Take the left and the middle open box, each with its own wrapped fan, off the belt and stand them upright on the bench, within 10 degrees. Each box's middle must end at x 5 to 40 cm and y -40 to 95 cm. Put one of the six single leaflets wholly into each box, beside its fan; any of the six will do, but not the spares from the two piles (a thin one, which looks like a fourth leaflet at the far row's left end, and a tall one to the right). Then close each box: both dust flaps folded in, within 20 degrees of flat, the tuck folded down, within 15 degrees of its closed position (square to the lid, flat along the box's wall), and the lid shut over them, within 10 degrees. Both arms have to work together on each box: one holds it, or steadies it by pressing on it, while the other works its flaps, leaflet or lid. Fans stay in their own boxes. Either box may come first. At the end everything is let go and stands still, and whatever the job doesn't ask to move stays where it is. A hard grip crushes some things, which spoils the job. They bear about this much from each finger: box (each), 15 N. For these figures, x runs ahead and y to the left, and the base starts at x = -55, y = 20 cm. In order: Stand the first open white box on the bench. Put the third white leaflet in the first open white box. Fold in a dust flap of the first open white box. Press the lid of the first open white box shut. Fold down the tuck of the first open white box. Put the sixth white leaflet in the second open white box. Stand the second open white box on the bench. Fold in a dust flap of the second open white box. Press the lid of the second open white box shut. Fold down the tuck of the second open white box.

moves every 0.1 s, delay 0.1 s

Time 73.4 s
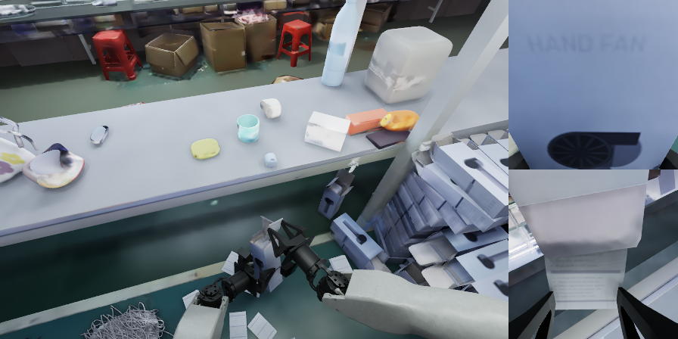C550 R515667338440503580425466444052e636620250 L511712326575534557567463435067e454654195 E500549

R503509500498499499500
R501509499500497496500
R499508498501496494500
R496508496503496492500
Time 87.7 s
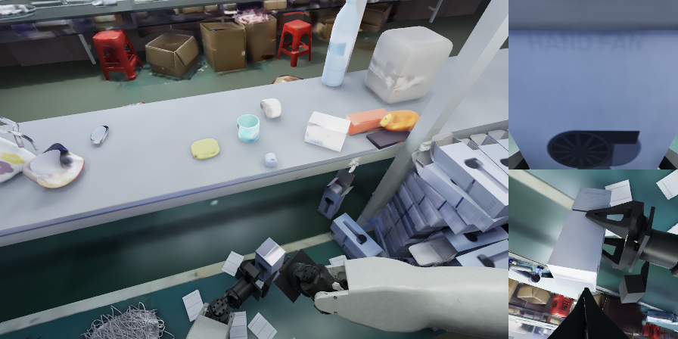C550 R520675309478586546430519431000e637608264 L512711326569520570571500430067e454654192 E500549

R506497499
R505499500
hold
hold
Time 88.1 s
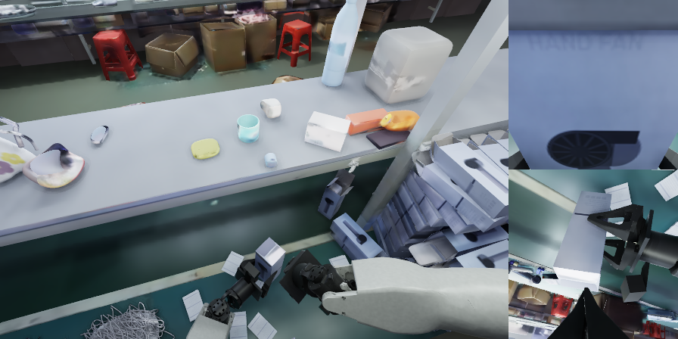C550 R522674309477586545430517431000e639607262 L512711326569520570571500430067e454654192 E500549

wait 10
R509499497500500500540 L510504494
R518497493500500500540 L519507488
R528496491500500499540 L528509482501500499500
R535498491500501499540 L534512477
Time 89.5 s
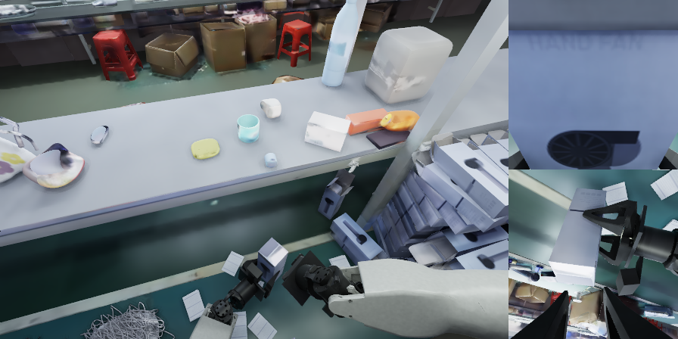C550 R524672307475586545430516430036e642605260 L515711325568519571572501430067e456653191 E500549

R528499492500500499533 L526513480
R523499493500500499519 L517519487
R517499495500500499505 L511523491
R514499495 L508523496
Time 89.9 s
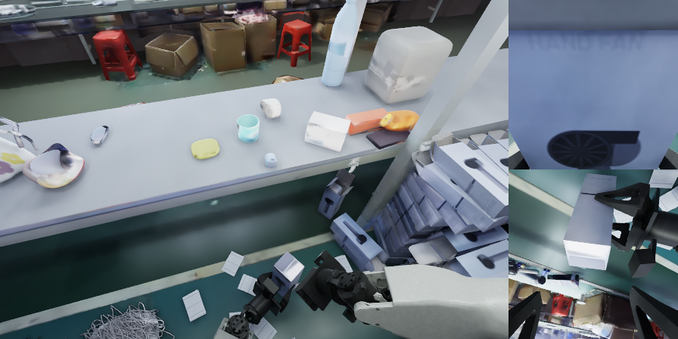C550 R534670304476586545430517430075e650599254 L526717317569519570571500429067e461653188 E500549

R511501496e508500488 L507514499
R507502498e504503490 L505512501
R504504497 L502511502
R502506495 L500512502e495504511
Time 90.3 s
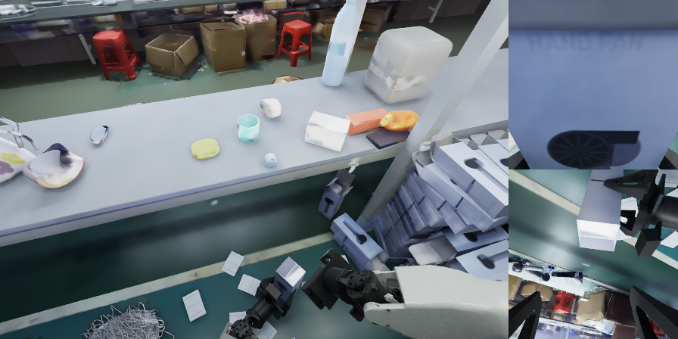C550 R537668304476585546430518431075e653597251 L527723316569519570571500430067e463653190 E500549

R501504497 L500511502e494503510
R501504498 L499510502
R501504498 L496510503
R501503498 L497506503
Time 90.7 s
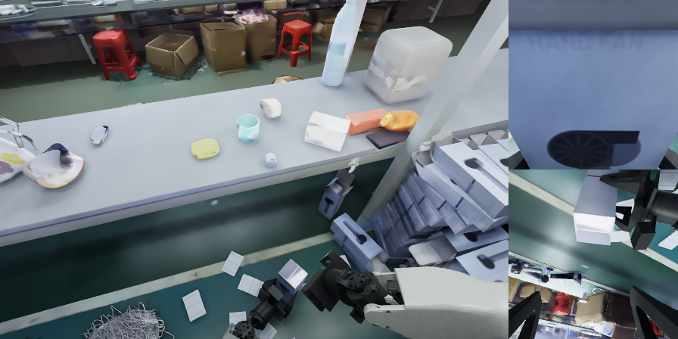C550 R537669304476586545430517431075e653598251 L529727315570518569571500429067e463654193 E500549

R501503499 L498506502
R501502500 L498508502
R500502500 L498507502
R500502500 L498503502
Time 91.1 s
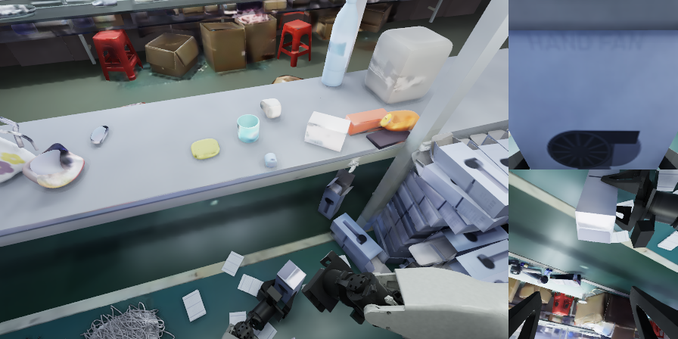C550 R537669303476586545430517431075e653598251 L528729315570518569571500429067e463654194 E500549

L498503502
R500502500 L498503501
R500502500 L498503501
L498503502
L498503502
L498503501
L499503500
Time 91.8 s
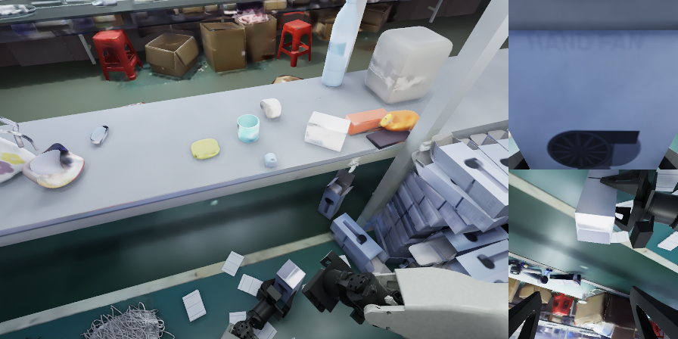C550 R537669303476586545430517431075e653598251 L528729316569518570571500430067e463654195 E500549

L500502499
L500502500
L500503499
L500502499
L500502500
L500502500
L500502499
L500502499
L500502500
L500502500500500500521
L500502500500500500521
L500502500500501500513
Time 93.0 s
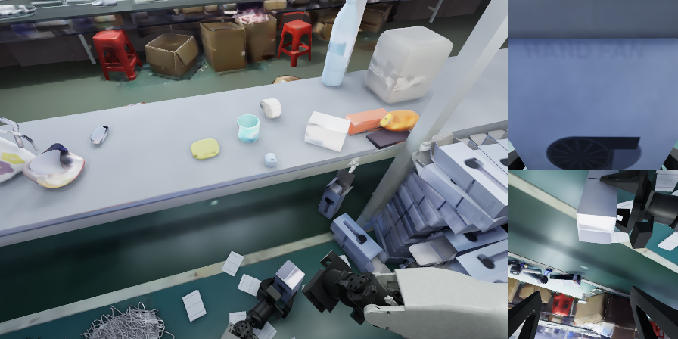C550 R537669303476586545430517431075e653598251 L528729316569518570571500430080e463654195 E500549

L500502499
hold
L500502500
L500502499
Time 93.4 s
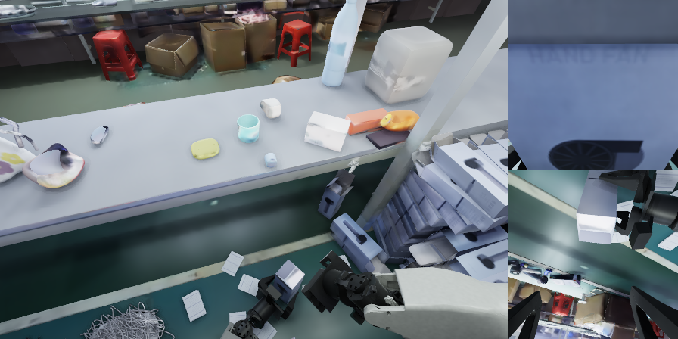C550 R537669303476586545430517431075e653598251 L528728317569518570571500430087e462654194 E500549

L491498491
L483494482
L476485474
L472483467
L477480470
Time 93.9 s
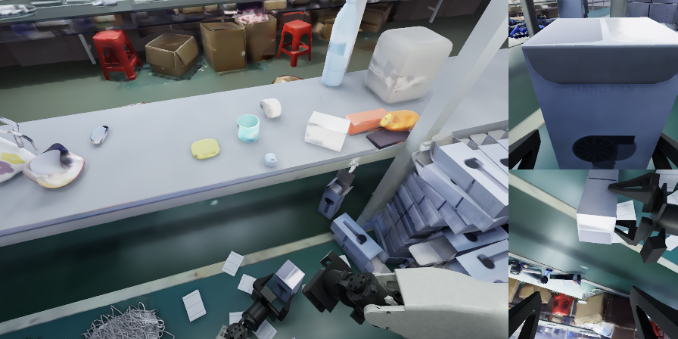C550 R537669303476586545430517431075e653598251 L522721313569516571571501430087e458653188 E500549

L484478479
L493488488
L497496496
L500502499
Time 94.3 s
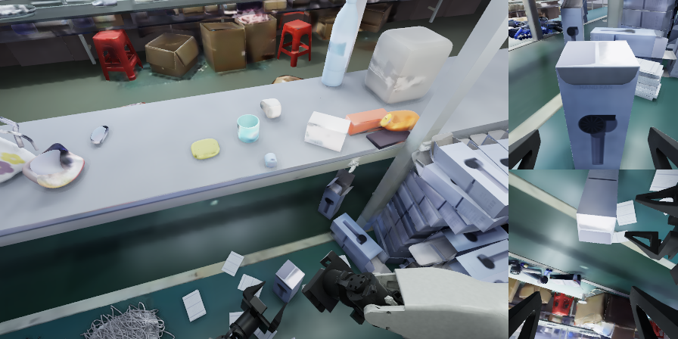C550 R537669303476586545430517431075e653598251 L516714305569517570571501430087e451650177 E500549

L500503498
L500504499
L500504499
L501502499
L500502499
L500502499
L500502500
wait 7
E501587
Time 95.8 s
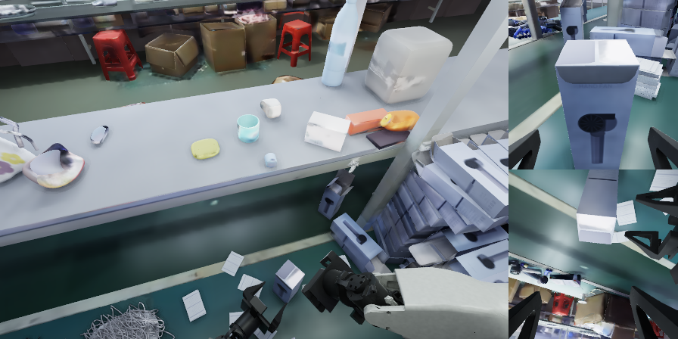C550 R537669303476586545430517431075e653598251 L516714305569518570571501429087e451650177 E500551

E501587
E500541
hold
hold
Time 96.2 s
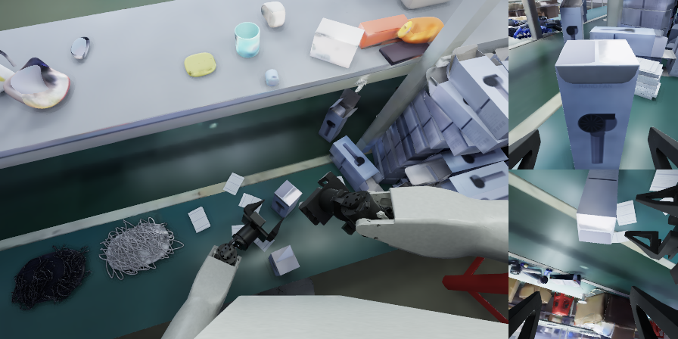C567 R536664305476586545431517430075e652592254 L514709307568518571572501430087e451645178 E500566

hold
hold
hold
hold
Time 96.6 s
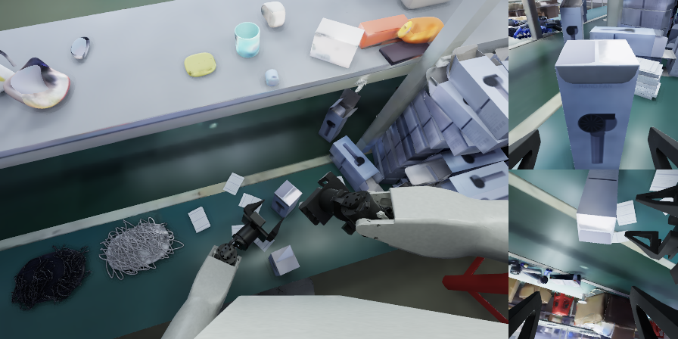C567 R536664305476586545431517430075e652592254 L514709307568518571572501430087e451645178 E500566

hold
hold
hold
hold
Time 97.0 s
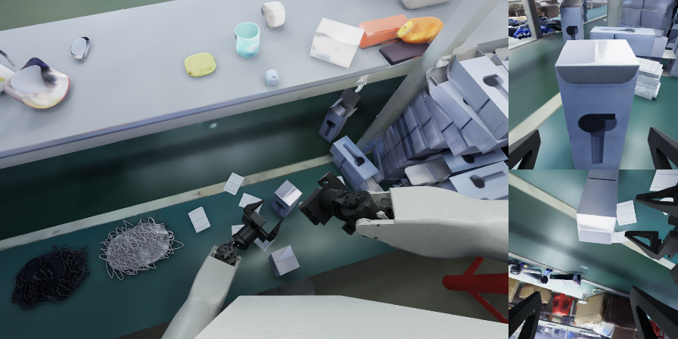C567 R536664305476586545431517430075e652592254 L514709307568518571572501430087e451645178 E500566

hold
hold
hold
hold
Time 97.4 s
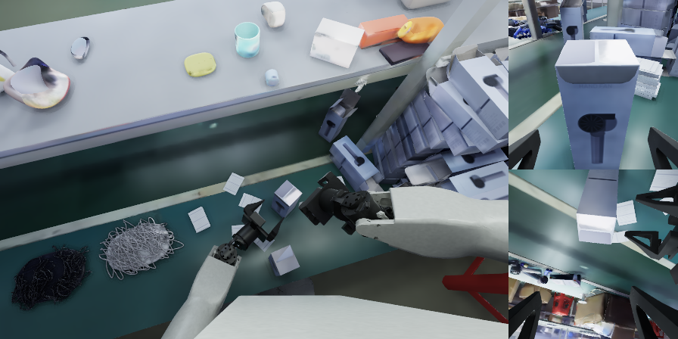C567 R536664305476586545431517430075e652592254 L514709307568518571572501430087e451645178 E500566

done
